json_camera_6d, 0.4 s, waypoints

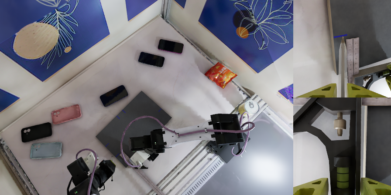R -5 270 921, -20 51 83, -73 -65 22, 26. L -158 301 836, 26 -6 96, 65 -73 -22, 7. Camera 999, 0 -29 -96
{"right": {"position": [-0.005, 0.270, 0.921], "rotation": [-0.654, 0.564, -0.504, -0.729, -0.648, 0.221], "gripper": 0.026}, "left": {"position": [-0.158, 0.301, 0.836], "rotation": [-0.713, -0.684, 0.152, 0.649, -0.727, -0.224], "gripper": 0.007}}

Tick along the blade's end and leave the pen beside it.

{"right": {"position": [-0.020, 0.270, 0.891], "rotation": [-0.627, 0.529, -0.572, -0.734, -0.647, 0.206], "gripper": 0.000}, "left": {"position": [-0.159, 0.299, 0.836], "rotation": [-0.708, -0.691, 0.145, 0.655, -0.720, -0.228], "gripper": 0.000}}
